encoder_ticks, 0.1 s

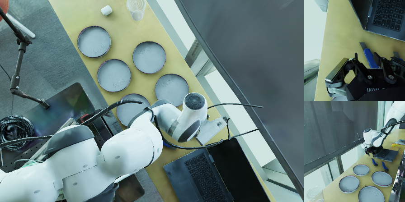R joints -11 58 3 -85 -36 143 -82, 690 -149 69, 3 -33 -94, -98 -20 4, 50. Camera 500 -61 1185, 7 12 -99, 87 -49 0
1927,2710,2081,1078,1643,3674,1112,50

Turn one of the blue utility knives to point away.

1855,2677,2129,1003,1618,3746,952,50
